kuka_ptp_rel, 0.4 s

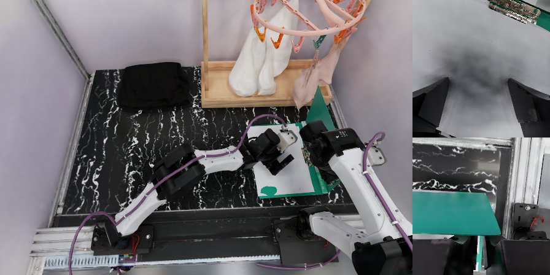R joints 9 61 56 -91 44 96, 135 -378 183, 4 -70 -71, -100 -8 2, 6. L joints -63 140 101 2 2 -1, 276 -255 24, 32 -73 -60, -91 -42 3, 91. Camera -104 20 899, 48 -1 -88, -4 -100 -1

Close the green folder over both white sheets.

R: PTP_REL {A1 -0.01, A2 -0.19, A3 -0.02, A4 0.03, A5 0.47, A6 -0.25}
R: GRIP(0.0)
L: PTP_REL {A1 3.04, A2 -0.30, A3 1.53, A4 -4.46, A5 5.11, A6 -21.25}
L: GRIP(81.6)
